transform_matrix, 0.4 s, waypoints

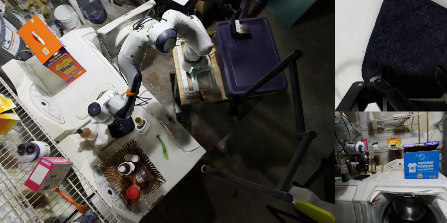R 569 399 39, -4 1 -100, -65 76 3, 66. Camera 272 660 1192, -4 -25 -97, -99 14 0
matrix: -0.756 -0.653 -0.042 0.569 -0.654 0.756 0.008 0.399 0.027 0.033 -0.999 0.039; gripper: 0.066

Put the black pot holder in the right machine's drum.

matrix: -0.772 -0.635 -0.007 0.577 -0.635 0.772 -0.004 0.400 0.008 0.001 -1.000 0.038
